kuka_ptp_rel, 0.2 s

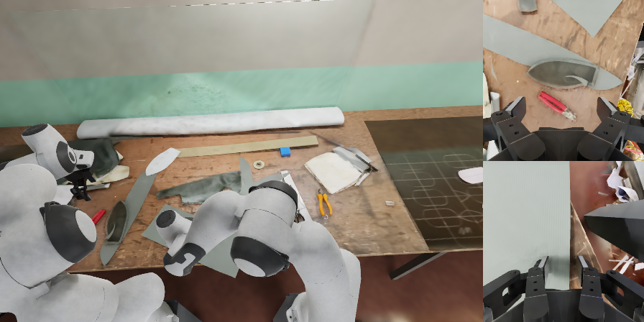R joints 61 27 3 -125 -2 152 137, 246 202 22, -1 0 -100, -89 45 1, 35. L joints 21 -8 9 -128 2 120 64, 430 554 282, 0 0 -100, -98 -18 0, 85. Camera -125 -51 1063, 65 -1 -76, -5 -100 -2

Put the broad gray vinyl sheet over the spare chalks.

R: PTP_REL {A1 0.00, A2 -0.41, A3 -0.01, A4 -0.16, A5 0.01, A6 -0.20, A7 -0.01}
R: GRIP(0.0)
